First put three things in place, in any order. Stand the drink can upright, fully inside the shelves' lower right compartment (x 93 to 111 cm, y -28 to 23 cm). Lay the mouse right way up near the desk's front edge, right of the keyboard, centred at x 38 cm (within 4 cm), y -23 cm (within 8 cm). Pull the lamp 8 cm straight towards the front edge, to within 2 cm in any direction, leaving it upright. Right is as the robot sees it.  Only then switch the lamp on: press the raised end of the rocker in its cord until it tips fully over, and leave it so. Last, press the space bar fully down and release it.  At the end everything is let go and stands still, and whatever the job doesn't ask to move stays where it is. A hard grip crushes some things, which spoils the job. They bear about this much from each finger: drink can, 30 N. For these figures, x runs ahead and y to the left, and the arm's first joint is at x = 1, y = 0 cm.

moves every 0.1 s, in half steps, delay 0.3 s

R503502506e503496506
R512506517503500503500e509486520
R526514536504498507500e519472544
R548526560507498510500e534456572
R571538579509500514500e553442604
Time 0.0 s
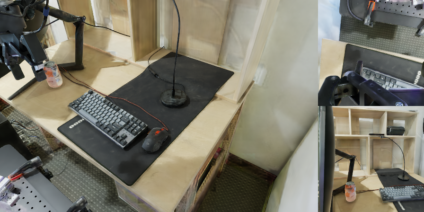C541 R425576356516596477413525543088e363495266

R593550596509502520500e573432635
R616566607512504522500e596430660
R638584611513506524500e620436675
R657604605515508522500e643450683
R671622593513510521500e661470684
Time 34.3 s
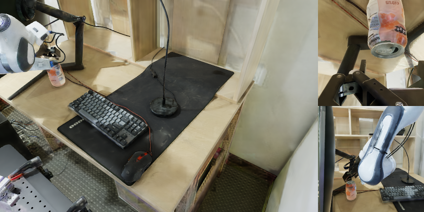C541 R375623473494573569400500491088e386505356

R506532517506502500500
R506530517507502501500
R506528517508502500500
R506520517508502500500
R506518517508502500500
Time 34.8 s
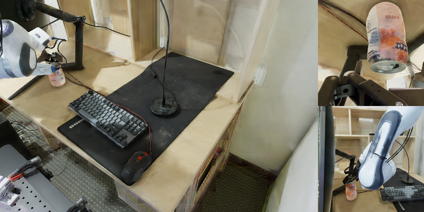C541 R375630472494574567400500491088e385508359

R507518515508502500500
R506520514507502498500
R506520514506502500500
R506514514507502498500
R507508515508502500500
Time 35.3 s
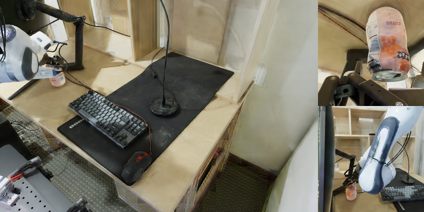C541 R375633472494574567400500491088e385510361

R507504515508502500500
R506502514507502498500
R507502513507502498500
R507502513507502498500
R506504511
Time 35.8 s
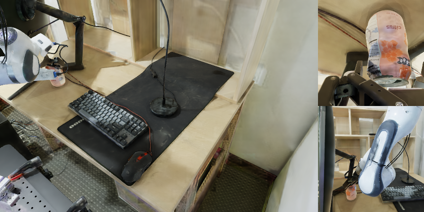C541 R375635473494574567400500491088e385512363

R504506507
R501504504
hold
R499496501
R500496500
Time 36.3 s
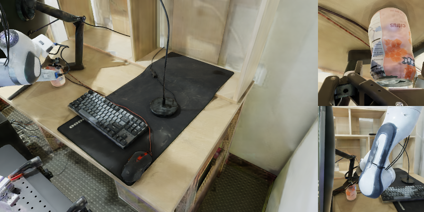C541 R376636474494572569400500492088e385513364

R501496499
R503498497
R503498497
hold
hold
hold
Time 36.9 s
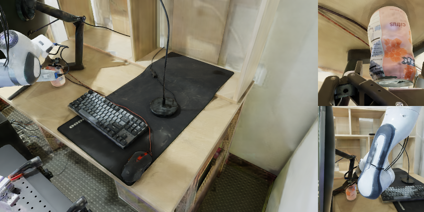C541 R376635475495572570400500492088e384514364

hold
R500498497499500501477
R500498497499500501477
R500498497499500501480
R500498497499500501490
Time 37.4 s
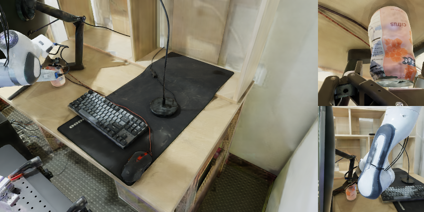C541 R376635475495572570400501492086e384514364

hold
R499500496
R499500496
R496500496
R496500496
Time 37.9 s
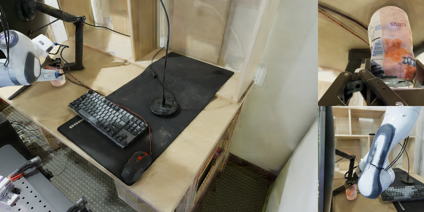C541 R376635475495572570400501492066e384513364

R497500494
R499500496
R501484499
R503466503
R506450506
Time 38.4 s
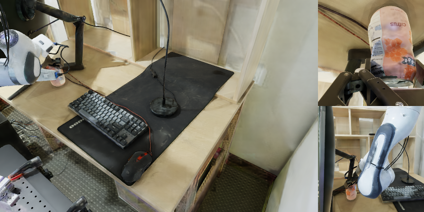C541 R376635475495572569400500492066e385513363

R506442506
R506440506
R507440504
R504458501
R501478499
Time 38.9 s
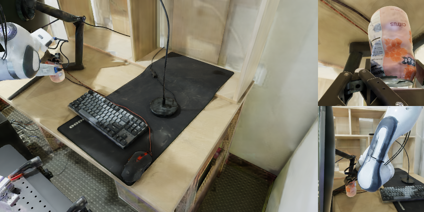C541 R377627476495572569400500492066e386509360

R499494496
R497504497
R499506499
R499504501
R500502503
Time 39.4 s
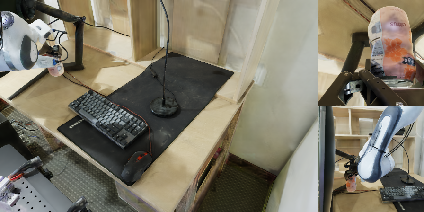C541 R378622476495572569400500492066e387505356

R500502503
R500502503
R500502503
R499502504
R500502503
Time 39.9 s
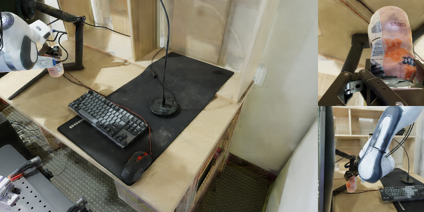C541 R378622476494572569400500492066e387505356

R500502503
R526502508501504499500
R553502512501508499500
R579502516503512500500
R598502520503516500500
R594500521503516500500
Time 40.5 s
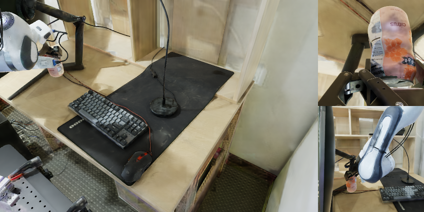C541 R379622476495572569400500493066e388505356

R592500525504514499500
R590500528504514499500
R591500530504514499500
R567500526503510500500
R568502527503512500500
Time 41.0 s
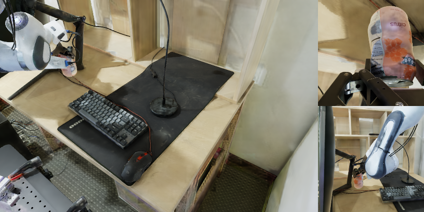C541 R397622477502572569400500503066e393506357

R574502527503512500500
R585502530501514499500
R567502526501510499500
R573504526501510499500
R577504527501512499500
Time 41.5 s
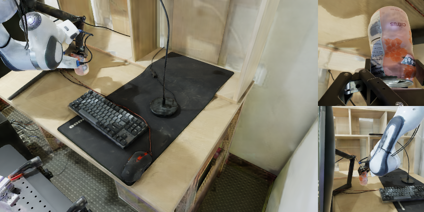C541 R411622480507571570401499511066e397507358

R588504530501514499500
R568504527501510499500
R571504530501510499500
R575504531500510500500
R588504533500512500500
